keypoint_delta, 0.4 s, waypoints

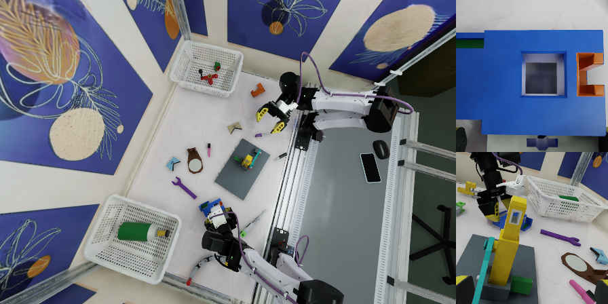R 153 643 263, -60 6 -80, -78 -28 56, 69. L -48 815 -107, -28 81 51, 89 1 46, 78. Camera 847, -1 97 23, 100 1 0

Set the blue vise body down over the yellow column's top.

R500499500502502498495500504 L499513506510500501500502501
